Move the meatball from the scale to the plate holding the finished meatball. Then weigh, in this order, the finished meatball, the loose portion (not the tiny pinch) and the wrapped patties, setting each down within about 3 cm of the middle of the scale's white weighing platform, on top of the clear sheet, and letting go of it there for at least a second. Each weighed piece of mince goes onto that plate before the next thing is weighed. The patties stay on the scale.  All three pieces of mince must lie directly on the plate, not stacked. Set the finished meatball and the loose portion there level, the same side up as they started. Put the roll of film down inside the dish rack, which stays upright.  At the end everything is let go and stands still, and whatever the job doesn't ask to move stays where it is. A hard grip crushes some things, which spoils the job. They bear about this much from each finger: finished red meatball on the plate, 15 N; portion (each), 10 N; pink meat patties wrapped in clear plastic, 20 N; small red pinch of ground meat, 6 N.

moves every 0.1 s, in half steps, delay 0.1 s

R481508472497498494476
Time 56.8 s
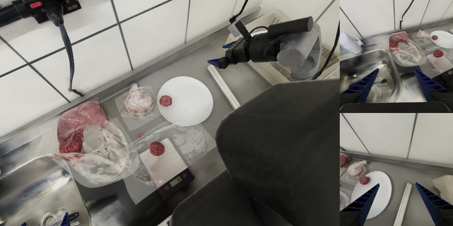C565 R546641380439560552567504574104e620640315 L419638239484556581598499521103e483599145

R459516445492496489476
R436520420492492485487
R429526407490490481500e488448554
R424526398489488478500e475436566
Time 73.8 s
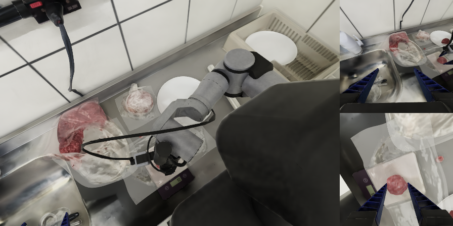C565 R492681282480598495477500597058e548608330 L419638239484556581598499521103e483599145

R500500500500500500495
R500500500500500500495
R500500500500500500495
R500500500500500500495
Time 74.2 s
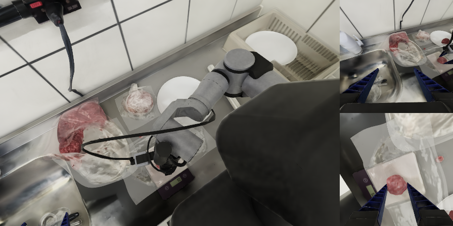C565 R492681282480598495477500597053e548608330 L419638239484556581598499521103e483599145

R500500500500500500495
R500500500500500500495
R500500500500500500508
hold
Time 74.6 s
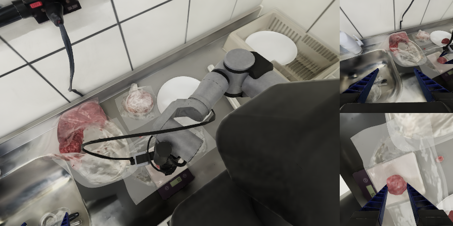C565 R492681282480598495477500597051e548608330 L419638239484556581598499521103e483599145

R503466506
R507434513500502500500
R515422546501526503500
R529428574501546503500
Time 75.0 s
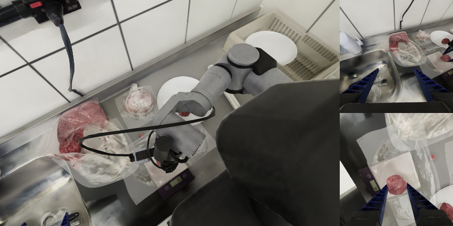C565 R494673285480598496481501598051e550604332 L419638239484556581598499521103e483599145

R539458594502550501500
R544486602500552500500
R553502606500554500500
R553502606500552500500
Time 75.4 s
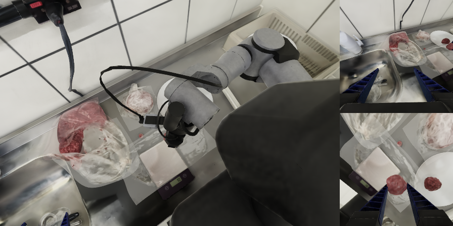C565 R503665305480598504520500598051e564599339 L419638239484556581598499521103e483599145

R551500605500552500500e585484519
R549500606500554500500e579482512
R550502607500554500500
R553504606500554500500
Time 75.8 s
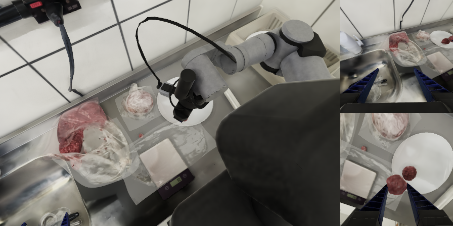C565 R513665327483598512555500583051e581596343 L419638239484556581598499521103e483599145

R550510607500554500500
R549518606500554500500
R539546581500548500500
R529572558500542500500
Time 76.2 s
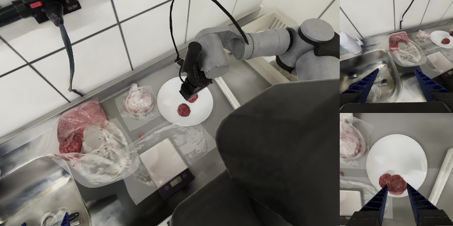C565 R523668348488598518583500556051e592596343 L419638239484556581598499521103e483599145

R520572526498522499500
R509558509498506499500
R504542502
R505534503
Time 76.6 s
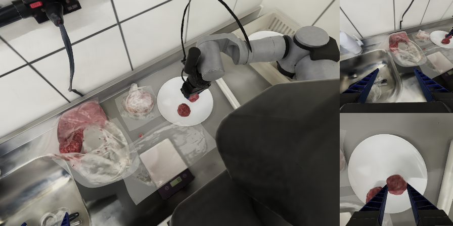C565 R526680354490598518590501544051e594601343 L419638239484556581598499521103e483599145

R504520502
R502508501
hold
hold
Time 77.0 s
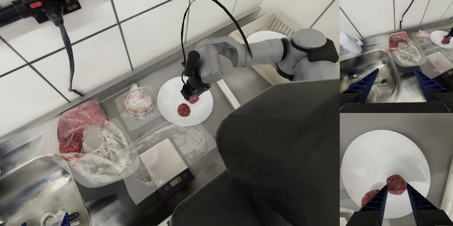C565 R526683354491598518590501543051e594603343 L419638239484556581598499521103e483599145

R500504500501500498518
R500504500501500498518
R502502501500500500510
hold
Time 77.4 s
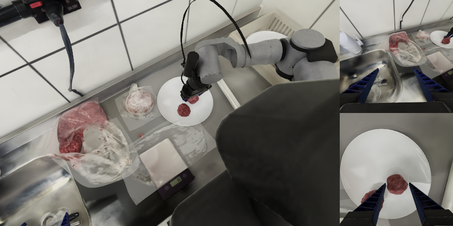C565 R526684354491598518590500544067e594603343 L419638239484556581598499521103e483599145

hold
hold
hold
R500470500 L492520529486498497460
R500440500 L486540558470496493460
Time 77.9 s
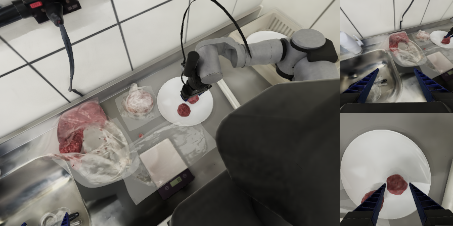C565 R526683354491598518590500543068e594602343 L418638240483558580598498522096e479597147

R495408502 L489558587458500490471
R496398500 L481568598452498489489
R495408502 L481570603447498489500
R496426500 L476568603447496489500
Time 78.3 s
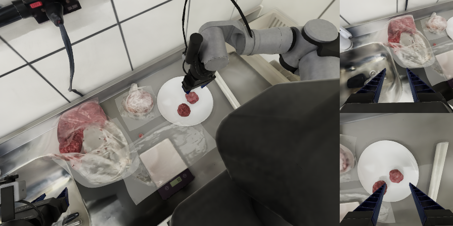C565 R526666354491598518590500543068e594595343 L414651258487581557597498526061e453578164

R497460501 L474564599452496489500
R496486503 L473562592455496490500
L477554567470494493500
L482546547481496497500
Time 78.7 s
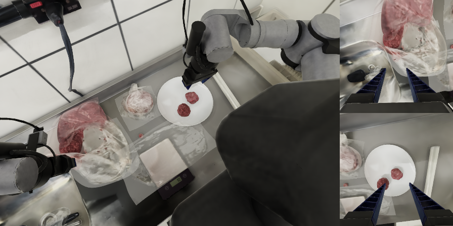C565 R526659354491598519590500544068e594592343 L410664278493596526596499528060e430576200

L488528514489496499500
L496508503
L497500496
hold
